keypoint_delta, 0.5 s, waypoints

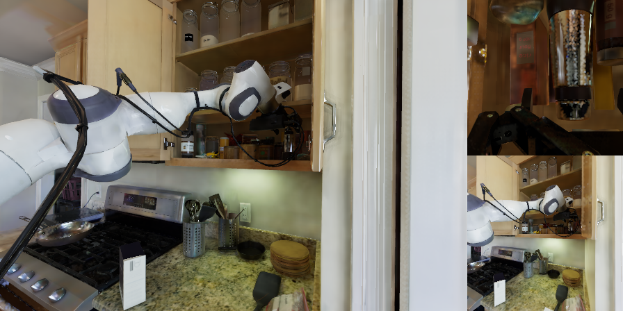R 226 -101 780, 58 50 64, -74 0 67, 88. Camera 530, 0 0 100, 100 -1 0

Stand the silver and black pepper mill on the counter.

R503507504505499495499501502
